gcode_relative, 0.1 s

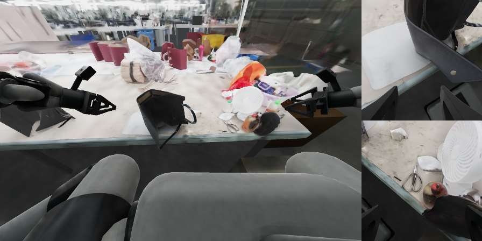R 429 -393 261, 58 54 -61, 68 -74 0, 89. L 393 337 271, 58 -44 -69, -48 -86 14, 45. Base. Camera 63 61 532, 70 1 -71, 1 -100 0

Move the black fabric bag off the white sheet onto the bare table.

T1 G91 G1 X0.0 Y0.0 Z0.0 A0.0 B0.0 C0.0 S89.1
T2 G91 G1 X0.0 Y0.0 Z0.0 A0.0 B0.0 C0.0 S44.4
M100 (base) 4.5 -1.4 -0.1
